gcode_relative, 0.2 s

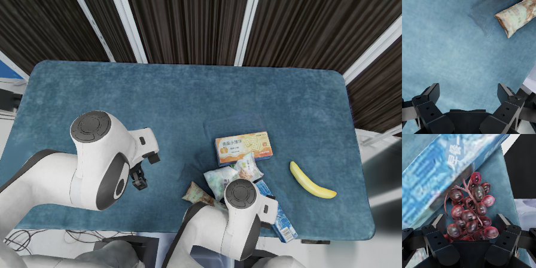R 207 -172 21, -4 -22 -97, -98 19 0, 75. L 287 191 172, 0 0 -100, -87 -50 0, 85. Camera 145 -21 868, 37 5 -93, 11 -99 -1

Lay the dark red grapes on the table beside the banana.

T1 G91 G1 X0.9 Y0.4 Z0.5 A0.1 B-0.1 C-0.3 S36.9
